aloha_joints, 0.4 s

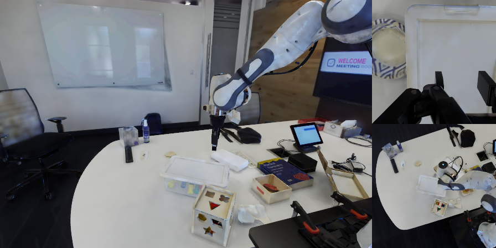R joints 10 31 13 -111 -10 140 -31, 574 235 253, -1 0 -100, -85 53 1, 44. Camera -152 611 664, 90 -28 -35, -29 -96 2
[0.169, 0.536, 0.223, -1.938, -0.169, 2.448, -0.540, 0.50]

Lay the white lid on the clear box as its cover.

[0.165, 0.509, 0.225, -1.977, -0.173, 2.480, -0.518, 0.50]
